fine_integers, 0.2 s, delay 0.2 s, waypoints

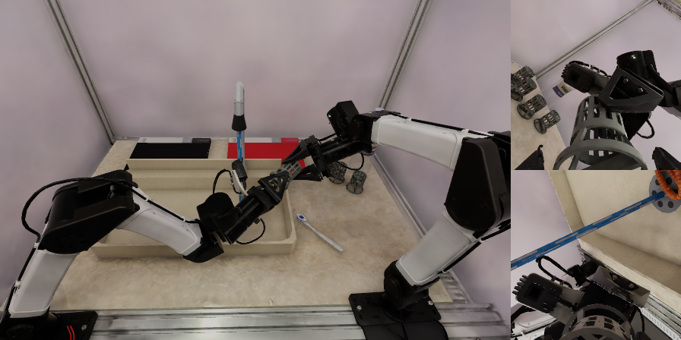R 277 -172 216, -2 88 -47, -28 -45 -85, 45. L 246 -137 207, 64 -73 25, -52 -17 84, 77. Camera -199 -35 638, 75 -7 -66, -7 -100 2
27723,-17189,21610,-20427,2830,1992,4460,24568,-13700,20712,13899,1346,10485,7667

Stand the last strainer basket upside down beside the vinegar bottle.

27704,-17341,21611,-20434,2716,2099,0,23735,-12053,20334,14020,1397,10411,7756
